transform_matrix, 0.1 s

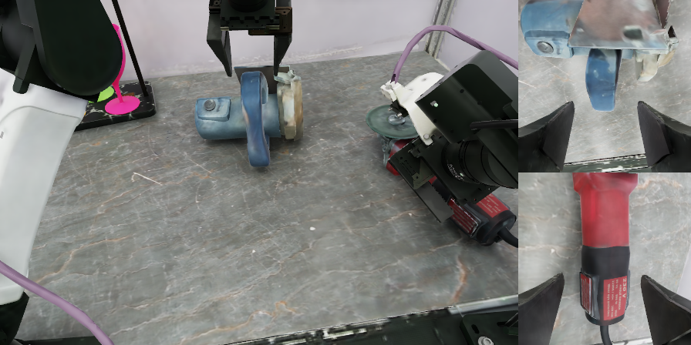R 197 -257 88, 73 -13 -67, 30 -82 49, 80. L 378 13 192, 36 -4 -93, -11 -99 0, 68. Camera -144 24 441, 73 -2 -68, -6 -100 -4
right matrix: 0.614 0.295 0.732 0.197 0.555 -0.821 -0.134 -0.257 0.562 0.489 -0.668 0.088; gripper: 0.080
left matrix: 0.926 -0.108 0.361 0.378 -0.101 -0.994 -0.039 0.013 0.363 0.000 -0.932 0.192; gripper: 0.068

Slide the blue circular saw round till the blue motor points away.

right matrix: 0.614 0.297 0.731 0.197 0.555 -0.821 -0.133 -0.257 0.561 0.488 -0.669 0.088
left matrix: 0.920 -0.123 0.372 0.379 -0.110 -0.992 -0.055 0.012 0.376 0.010 -0.926 0.182
